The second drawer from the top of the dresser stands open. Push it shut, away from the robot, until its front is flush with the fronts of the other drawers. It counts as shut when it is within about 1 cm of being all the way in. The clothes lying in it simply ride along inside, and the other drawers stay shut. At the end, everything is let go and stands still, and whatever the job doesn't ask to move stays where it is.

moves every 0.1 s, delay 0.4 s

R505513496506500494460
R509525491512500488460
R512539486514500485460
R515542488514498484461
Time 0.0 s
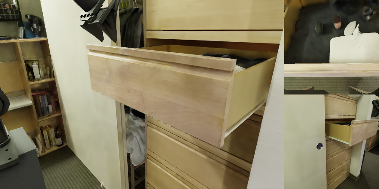C520 R473507397555568549567500426073

R519532497514496483482
R521527500515496481500
R521524500517495479500
R518519500515495480500
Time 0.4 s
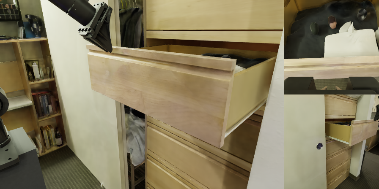C520 R474516392562558553564501424009

R518517502516495478500
R521513506518495476500
R520510509515496479500
R517502511512496483500
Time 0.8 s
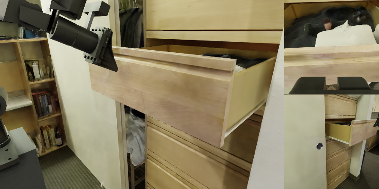C520 R479530388569542559564503423000

R515483515510496485500
R514479514509497488500
R509487512506498493500
R508495512503498497500
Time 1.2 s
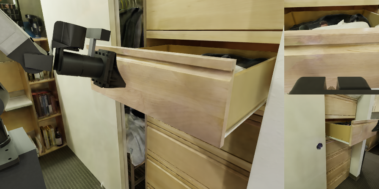C520 R485541388573526564565503424000

R507499510
R506501510
R505504511
R507505512
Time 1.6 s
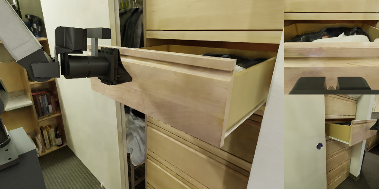C520 R491536391574512566567500425000

R509504515
R510504516
R514505520
R518505523500499503500
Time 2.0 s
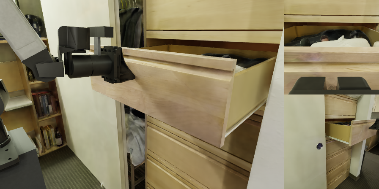C520 R492535392574510566567500426000

R525505529500500503500
R529505533499500504500
R532505535499500504500
R533506536499500504500
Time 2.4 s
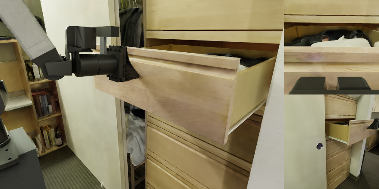C520 R497535396573510567567500426000

R524506528499500503500
R524506528499500503500
R525507529499501504500
R521509524499501504500
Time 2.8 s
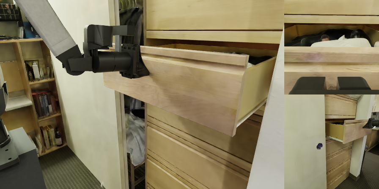C520 R507535406573512567568500427000

R525509527498501504500
R527510529498501504500
R522510524498501504500
R525511527498501504500
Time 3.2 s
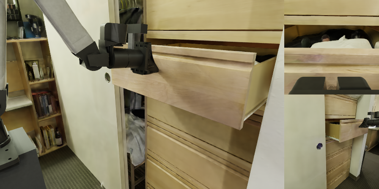C520 R513535412573512568568500427000

R527511528498501504500
R522512524498501504500
R525512527498501503500
R527512528498502504500
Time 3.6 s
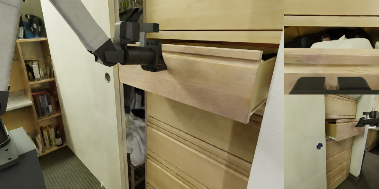C520 R521535420572514568568500427000

R522513523498501504500
R525513526498502504500
R527513527498502503500
R522514523498502504500
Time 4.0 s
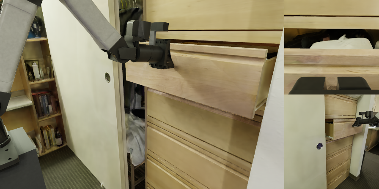C520 R529535427572515568569500427000

R525514526498502503500
R527515527498502504500
R521515522498502504500
R522516523498502503500
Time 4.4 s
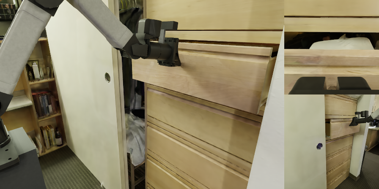C520 R538534436572516568569500427000

R520517521498502503500
R515520517497501504500
R515520516498502504500
R512520514497502504500
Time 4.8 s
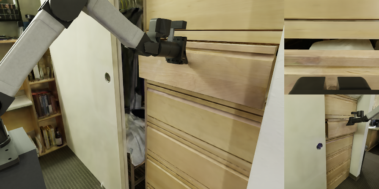C520 R545534442572517568569500427000

R510520512497502504500
R510521512498502503500
R508521510498502503500
R507521510498502503500
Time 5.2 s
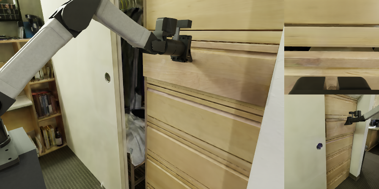C520 R551533447572517568569501427000

R507521509498502503500
R507521509498502503500
R506521508498502503500
R505521507498502502500
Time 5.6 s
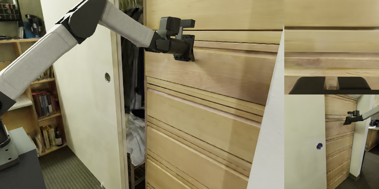C520 R554533450571518568569501427000

R506521508
R506521509
R506521508
R506521508
